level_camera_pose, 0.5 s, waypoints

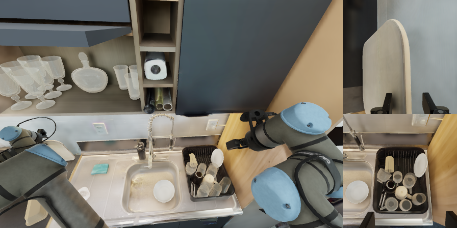R 304 463 361, -1 90 44, 99 -4 10, 88. L -851 786 625, -25 82 52, -8 -55 83, 42. Camera 1183, 2 63 78, 100 -4 0
R576616340499590544599496510088 L287696406475582552492445583042

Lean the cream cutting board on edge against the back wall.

L286697416473566570493426567041
